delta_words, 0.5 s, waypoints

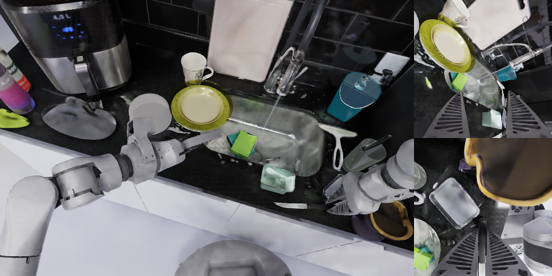R 432 698 195, -4 100 0, -2 0 -100, 14. L 39 581 340, 72 43 54, 56 -82 -11, 93. Camera 734, 7 86 51, 100 -8 0

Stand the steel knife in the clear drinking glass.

R right 53 up 129 away 48 tipaway 6 ccw 14 tipright 30 close 14 L right 0 tipaway 0 open 1
